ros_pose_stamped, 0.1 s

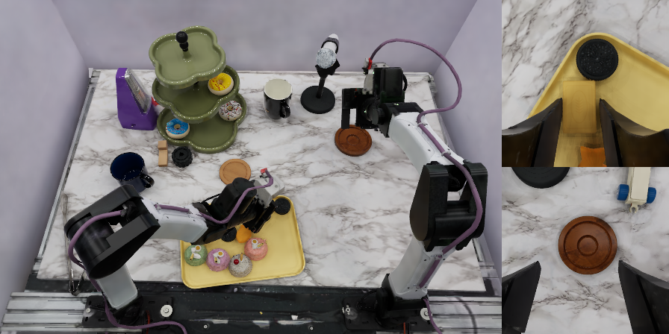R 477 -275 133, 71 4 -70, 6 -100 0, 86. L 256 -15 24, 52 -62 -59, -77 -63 -1, 40. Camera -165 16 955, 51 0 -86, 1 -100 0
right_pose: {position: {x: 0.4774, y: -0.2747, z: 0.1334}, orientation: {x: -0.923, y: -0.026, z: -0.385, w: 0.010}}
right_gripper: {position: 0.0856}
left_pose: {position: {x: 0.2557, y: -0.0148, z: 0.0239}, orientation: {x: 0.804, y: -0.382, z: 0.413, w: 0.192}}
left_gripper: {position: 0.0405}

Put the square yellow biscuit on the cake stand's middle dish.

right_pose: {position: {x: 0.4774, y: -0.2746, z: 0.1336}, orientation: {x: -0.923, y: -0.025, z: -0.385, w: 0.010}}
left_gripper: {position: 0.0000}
